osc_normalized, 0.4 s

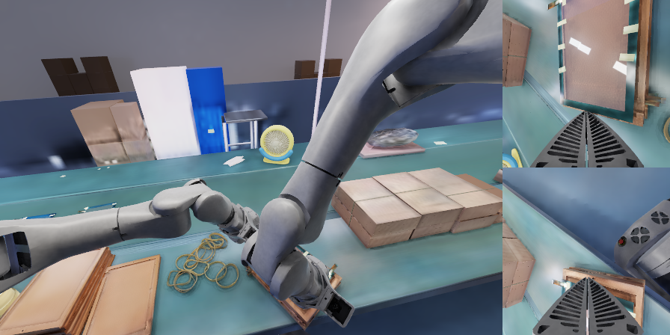R 187 -140 73, 33 -43 -84, -58 62 -54, 0. L 366 13 76, 39 -40 -83, -54 63 -56, 0. Base. Camera -115 26 632, 87 3 -50, 1 -100 -4

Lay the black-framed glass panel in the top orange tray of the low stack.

[-0.024, -0.016, -0.050, -0.004, 0.011, -0.002, 1.00, -0.002, 0.002, -0.043, 0.000, 0.000, 0.000, 1.00, 0.000, 0.000, 0.000]
